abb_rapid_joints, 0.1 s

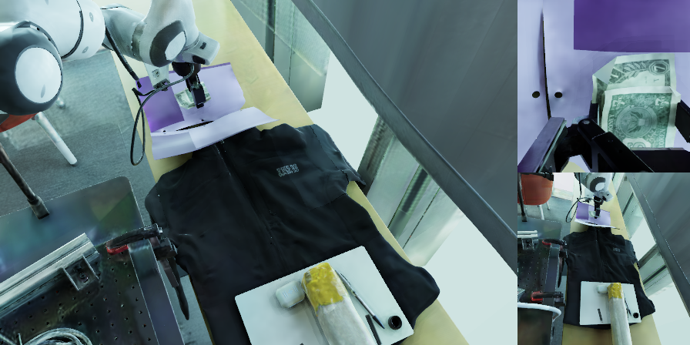R joints 52 79 -12 -52 16 137 38, 548 564 38, 7 7 -99, -4 100 7, 71. Camera 388 -301 862, 22 55 -81, 93 -37 0
MoveAbsJ [52.4,79.1,-11.9,-51.9,16.0,136.6,37.5], vmax, fine, tool0;
g_MoveTo 71.3;

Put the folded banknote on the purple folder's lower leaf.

MoveAbsJ [52.1,81.2,-11.7,-49.0,16.5,135.9,39.0], vmax, fine, tool0;
g_MoveTo 88.2;
